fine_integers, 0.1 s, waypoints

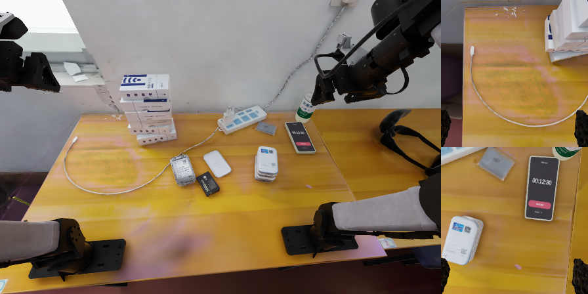R 267 -329 281, 38 2 -93, 7 -100 1, 94. L 271 353 317, 48 0 -88, -2 -100 -1, 94. Camera -90 2 553, 62 -10 -78, -8 -99 6
26656,-32885,28055,-30767,-1054,-6056,9400,27099,35272,31650,-30359,374,-7838,9400

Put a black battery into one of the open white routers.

25472,-28377,25609,-30908,-1203,-6055,9400,27099,35272,31651,-30359,374,-7838,9400
